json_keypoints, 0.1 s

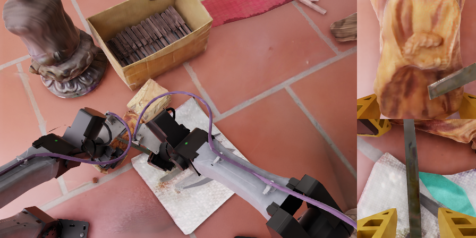R 234 31 62, 13 42 -90, 94 -33 -2, 35. L 250 172 30, 34 -23 -91, -57 -82 0, 67. Camera 49 -37 793, 37 2 -93, 9 -100 1
{"right": {"points": [218.5, -19.7, 170.2, 207.9, 39.8, 63.0, 260.1, 21.8, 62.0]}, "left": {"points": [209.6, 199.9, 140.0, 225.3, 136.2, 30.4, 274.9, 207.9, 30.5]}}

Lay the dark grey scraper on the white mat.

{"right": {"points": [218.2, -17.5, 167.3, 210.5, 48.8, 63.8, 263.9, 32.4, 64.4]}, "left": {"points": [209.6, 199.9, 139.8, 236.8, 152.9, 30.3, 263.3, 191.2, 30.3]}}
